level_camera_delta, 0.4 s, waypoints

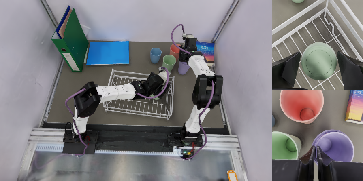R 301 825 686, 7 68 73, 100 -3 -7, 5. L 134 844 471, 53 59 61, 75 1 -66, 75. Camera 970, 0 88 47, 100 0 0

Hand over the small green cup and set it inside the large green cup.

R498466499500500502515 L496458498499500503452
